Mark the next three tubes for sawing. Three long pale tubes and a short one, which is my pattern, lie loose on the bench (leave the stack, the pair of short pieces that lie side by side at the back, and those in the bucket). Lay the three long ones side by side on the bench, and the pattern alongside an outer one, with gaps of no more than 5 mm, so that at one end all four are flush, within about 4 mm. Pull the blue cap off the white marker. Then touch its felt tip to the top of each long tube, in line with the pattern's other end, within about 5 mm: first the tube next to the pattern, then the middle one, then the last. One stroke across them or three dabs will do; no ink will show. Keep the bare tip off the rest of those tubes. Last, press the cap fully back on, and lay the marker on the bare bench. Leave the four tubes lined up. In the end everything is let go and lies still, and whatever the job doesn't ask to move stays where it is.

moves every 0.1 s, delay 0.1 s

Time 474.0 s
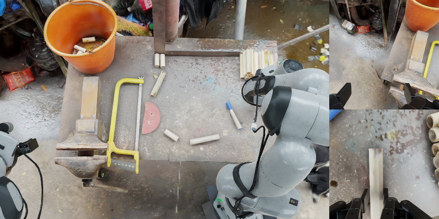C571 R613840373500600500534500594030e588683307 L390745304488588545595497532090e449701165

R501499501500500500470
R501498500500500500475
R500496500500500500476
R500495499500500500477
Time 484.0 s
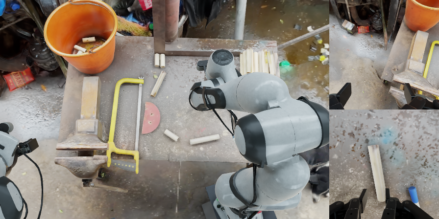C571 R552828374502600498600498505035e570677297 L390745304488588545595497532090e449701165

R490490462496528499513
R490489463496529498512
R491487464496529498500
R491486464496529497500
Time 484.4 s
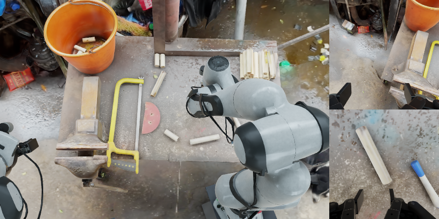C571 R550828365504600494597495477048e569676293 L390745304488588545595497532090e449701165

R491486464497528497500
R491486464497528497500
R491487463498528496500
R491487463498528496500
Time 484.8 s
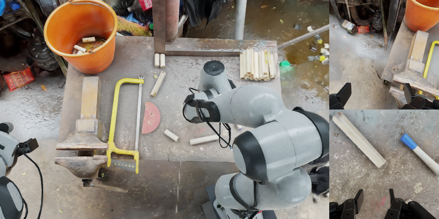C571 R547828355506599489584489448048e568674287 L390745304488588545595497532090e449701165

R491487463498529496500
R491487464498529496500
R492487464498528495500
R493487465498528495500
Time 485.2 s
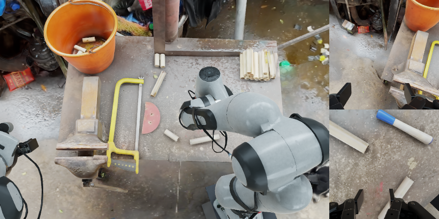C571 R545827347507599485565484426048e566674282 L390745304488588545595497532090e449701165

R492487465498528494500
R492488465499528494500
R492488465499528494500
R493492467499526494500
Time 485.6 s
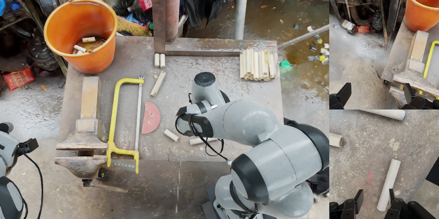C571 R543827339509598481544479413048e565673278 L390745304488588545595497532090e449701165

R495495470499524494500
R497496477500517496500
R498499484500511498500
R499501489500506500500
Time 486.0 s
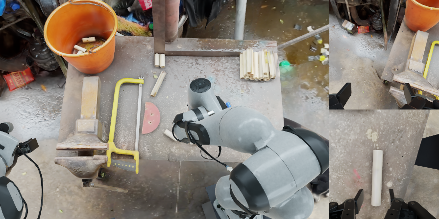C571 R541828332511597478523476406048e564673275 L390745304488588545595497532090e449701165

R499503493500503501500
R498505495
R497507495
R497508496
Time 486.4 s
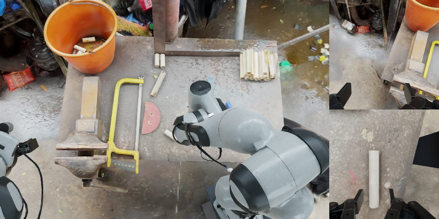C571 R542829331511597478520476405048e564673276 L390745304488588545595497532090e449701165

R496509496
R497509497
R497507497
R498505498
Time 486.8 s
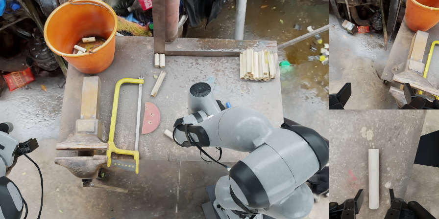C571 R541831331511597479520477405048e564673277 L390745304488588545595497532090e449701165

R499503498
R500502499
hold
hold
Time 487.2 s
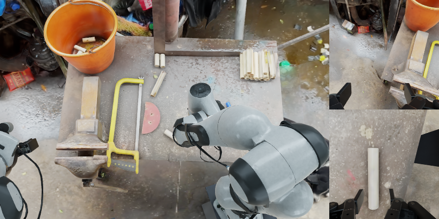C571 R541831330510597478520476405048e564673279 L390745304488588545595497532090e449701165

R500509499
R500516499
R500520499
R501521498
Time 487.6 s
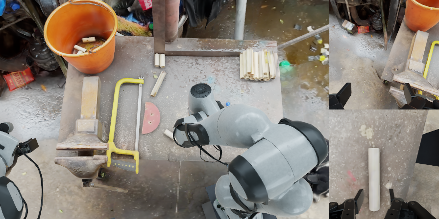C571 R541833331510597479519477405048e564674281 L390745304488588545595497532090e449701165

R501518498
R501514499
R501508500
R501504502
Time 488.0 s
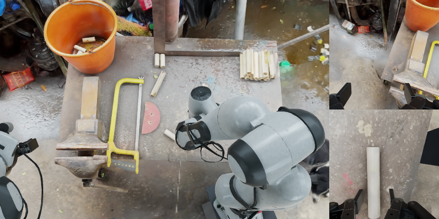C571 R541838330509597477519476405048e564675288 L390745304488588545595497532090e449701165

R501501503500500499494
R501500504501500499494
R501500504501500500488
R501500503500500500494
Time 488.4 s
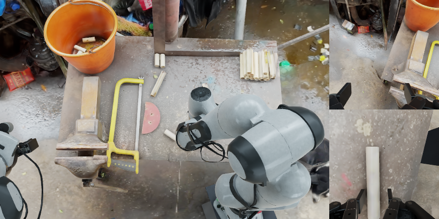C571 R541839329509597478519476405042e564675290 L390745304488588545595497532090e449701165

R501500502500500500489
R501500502500500500494
R501499501500500500489
R501499501500500500494
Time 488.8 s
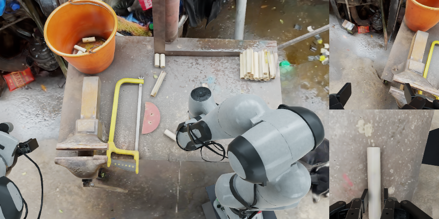C571 R542839330509597478519477405030e564675290 L390745304488588545595497532090e449701165

R500499501500500500470
R500498500500500500476
R500496500499500500477
R500495499499500500478
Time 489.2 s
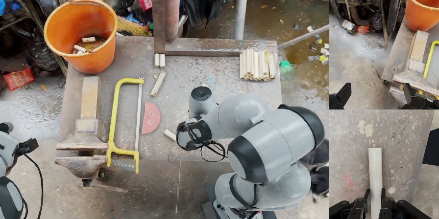C571 R542839330509597478519477405022e564675289 L390745304488588545595497532090e449701165

R500484499499500500478
R500473499
R500462499
R501454500
R501460499503498500490
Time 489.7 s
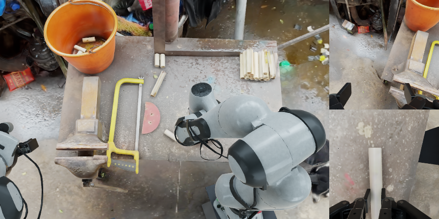C571 R542835331509596475517474405022e564675286 L390745304488588545595497532090e449701165

R500470497503498500490
R499481494503498501490
R498490491
R499494490
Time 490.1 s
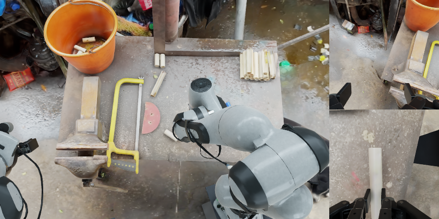C571 R542828333511597477518476405022e564673276 L390745304488588545595497532090e449701165

R499495490
R500494493
R500493497
R501493499
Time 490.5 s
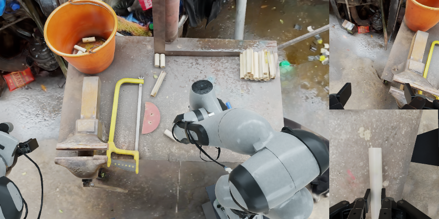C571 R541828330509597477519475405022e564673273 L390745304488588545595497532090e449701165

R501495501
R500498501
hold
R499502500
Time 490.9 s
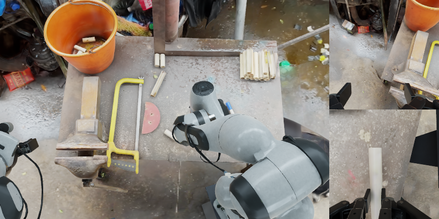C571 R542826330510597479519477405022e564673270 L390745304488588545595497532090e449701165

R498503500
R498503500
R498503500
R498503500
R498503500
R498503500
R498503500
R499503508499493502490
R499503516500485504490
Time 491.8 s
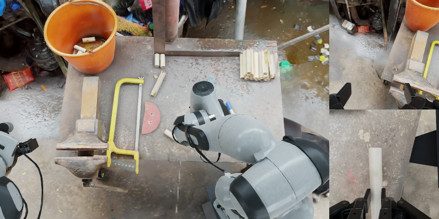C571 R542826330510597478520477405022e564673270 L390745304488588545595497532090e449701165

R499502525502479506490
R501502531503476507490
R503502533503475506490
R504502534503474505490
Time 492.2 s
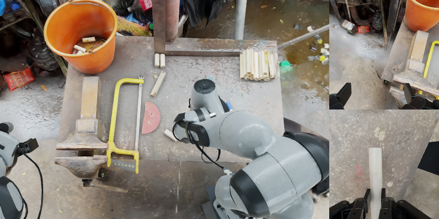C571 R541827335506598481542480412022e564673273 L390745304488588545595497532090e449701165

R504502534503473504490
R504503535504473504490
R504503535504473504490
R505503534504473504490
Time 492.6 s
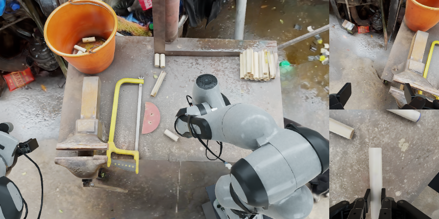C571 R541827342505599485563485424022e565673277 L390745304488588545595497532090e449701165

R505503534504472504490
R505502534505472503490
R504502535505472503490
R504502534505473502490
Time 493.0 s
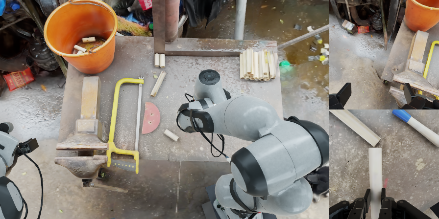C571 R542827349503599489582491443022e566674282 L390745304488588545595497532090e449701165

R504502534505473502490
R504502535505473502490
R504502535505472502490
R504502535505472501490
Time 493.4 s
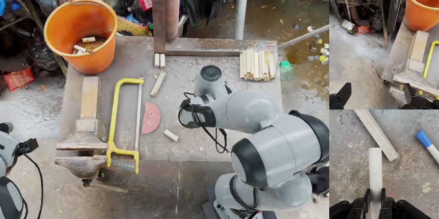C571 R542828357501600494594497467022e567674287 L390745304488588545595497532090e449701165

R504503535506472501490
R503503535506472501490
R503503534506472501490
R504503534506472500490
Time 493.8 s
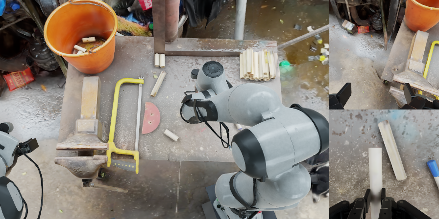C571 R542828365500600499600500494022e568675291 L390745304488588545595497532090e449701165

R503508530505476500490
R503512526505480500490
R502512520503487499490
R502514515502492499490
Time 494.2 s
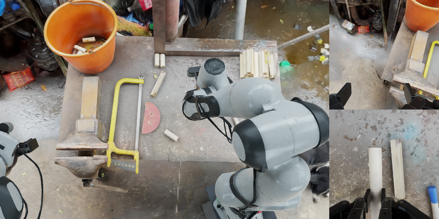C571 R543830371499600502599501516022e569677296 L390745304488588545595497532090e449701165

R501513512502495499490
R500512511502497499490
R500511510502498499490
R500507509
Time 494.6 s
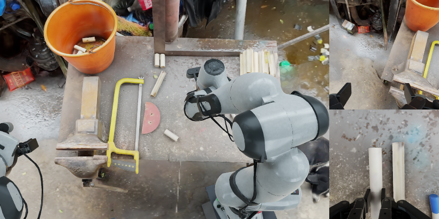C571 R543834372499600502598501521022e569679302 L390745304488588545595497532090e449701165

R499507509
R498507509
R498507509
R497506508
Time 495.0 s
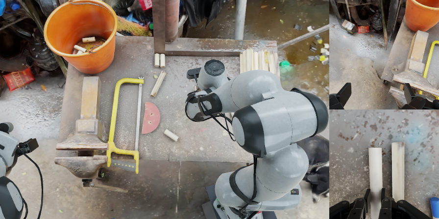C571 R544837372499600502598501522022e570680304 L390745304488588545595497532090e449701165

R497504508
R496502508
R496500508
R497499508503500499490
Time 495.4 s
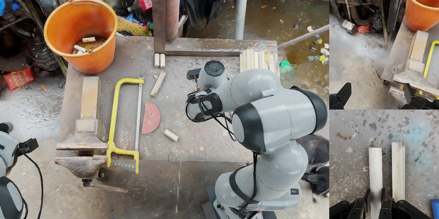C571 R544838372499600502598501522022e570680306 L390745304488588545595497532090e449701165

R497500506
R498500504
hold
hold
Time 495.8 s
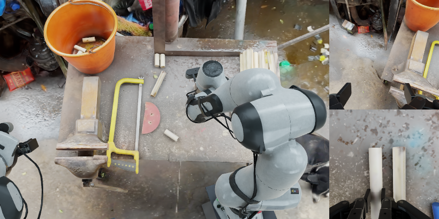C571 R543837374499600504598500522022e570681306 L390745304488588545595497532090e449701165

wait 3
R501501499
R501502499
R501503499
R500504499
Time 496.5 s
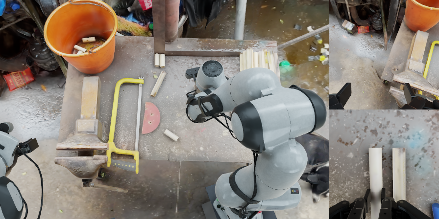C571 R543838374499600504598500522022e570681307 L390745304488588545595497532090e449701165

R500504499
R499502499
hold
hold
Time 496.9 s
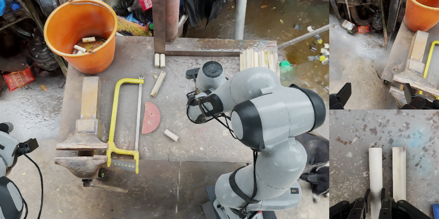C571 R543839374499600504598500522022e570681307 L390745304488588545595497532090e449701165

hold
hold
R500500500500500500514
R501500500500500500512
R501500500500500500512
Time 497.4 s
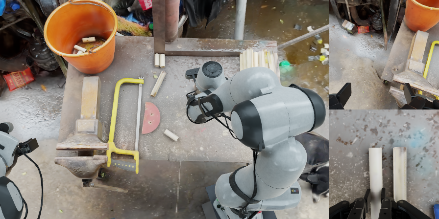C571 R543839374499600504598500522025e570681308 L390745304488588545595497532090e449701165

R500499500
R500488499
R500477499
R498463500
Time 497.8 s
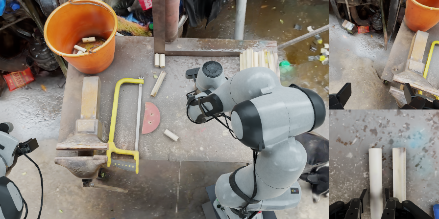C571 R543839375499600504598500521034e569681307 L390745304488588545595497532090e449701165

R497449498
R486453502499505500500
R475463505499511500500
R468477506498514500500
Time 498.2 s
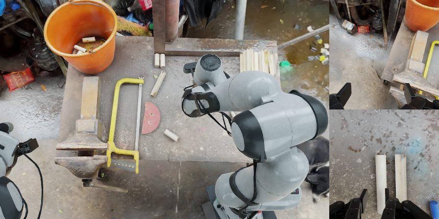C571 R539829377499600505598500519034e568678301 L390745304488588545595497532090e449701165

R461489507497516501500
R457495510497517501500
R454500513497517501500
R453503515496517501500
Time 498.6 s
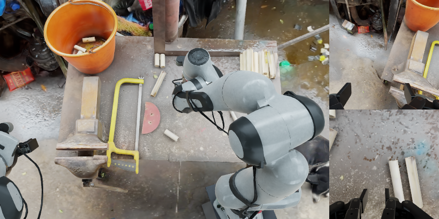C571 R528824380500600505600500502034e566678300 L390745304488588545595497532090e449701165

R453505516496517501500
R454505518496516500500
R455504519496516500514
R456504519496516500514
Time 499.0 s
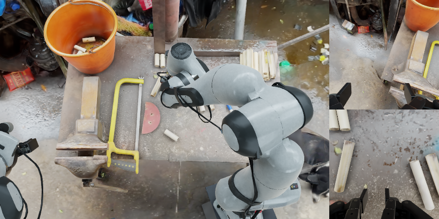C571 R512824385499600504598502482035e562682307 L390745304488588545595497532090e449701165

R457503519496516500513
R470503514497512499500
R474506512497510499500
R478509510497509499500
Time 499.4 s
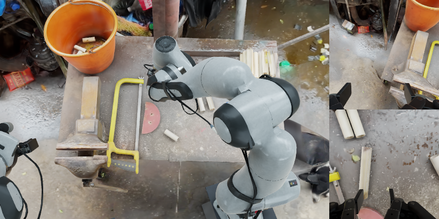C571 R501824389499600502595502469048e558686312 L390745304488588545595497532090e449701165

R480509509498508499500
R482509509498507499500
R487506506498505499500
R493507503498502499500
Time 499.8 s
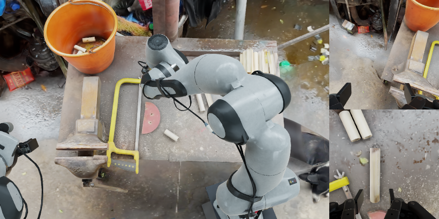C571 R495827391499600502592502461048e555689316 L390745304488588545595497532090e449701165

R498508502
R500509500
R500510500
R498510500
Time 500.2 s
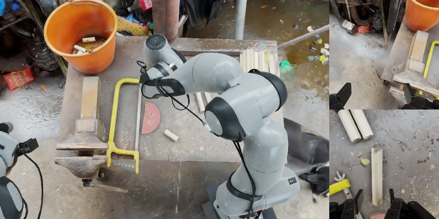C571 R495829392499600501592501460048e554691318 L390745304488588545595497532090e449701165

R497507501
R497506501
R497506502
R498504502
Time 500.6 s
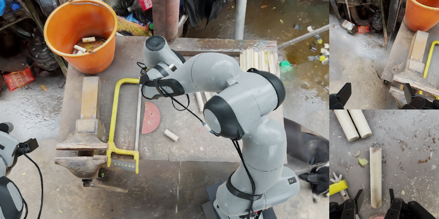C571 R495832392500600500592500460048e554692319 L390745304488588545595497532090e449701165

R498502501
R497501501
R497500501
R497500501
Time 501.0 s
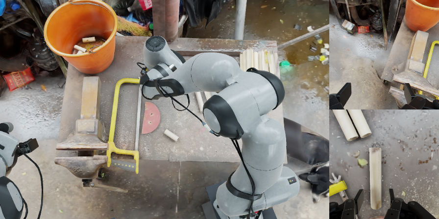C571 R495833392500600500592500460048e554692320 L390745304488588545595497532090e449701165

R498500501
R498500501
hold
hold
hold
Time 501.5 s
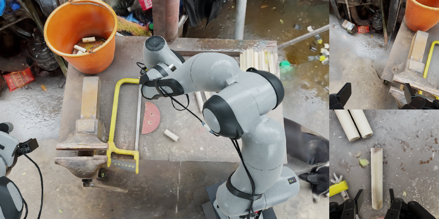C571 R494832392500600500592501460048e553693320 L390745304488588545595497532090e449701165

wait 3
R500507500
R500515500
R500519500
R500521501500501500500
R500517502
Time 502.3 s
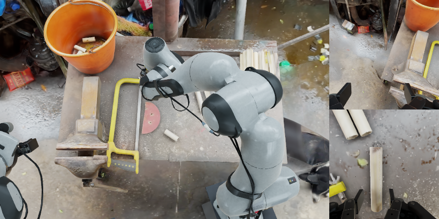C571 R494836392500600500592500460048e553694322 L390745304488588545595497532090e449701165

R500513503
R500507503
R500503503
R501501502501500500494
